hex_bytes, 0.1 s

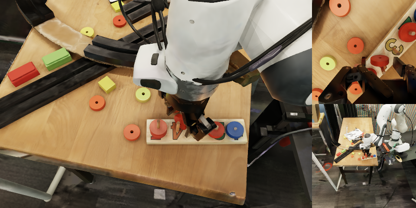R 53 507 218, -1 100 0, 59 0 -81, 54. Camera 544, 0 89 46, 100 0 0

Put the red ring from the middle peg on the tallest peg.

8097FD819800800800572
